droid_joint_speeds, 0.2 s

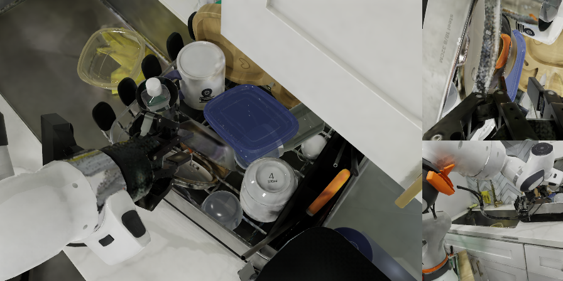R joints 89 -50 -89 -122 -14 155 19, 672 -15 185, 55 55 -63, 17 67 73, 32. Camera 692 -313 780, 3 46 -89, 100 -7 0

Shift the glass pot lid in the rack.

[-0.61, 0.29, 0.41, -0.80, -0.01, 0.29, 0.31, 0.64]
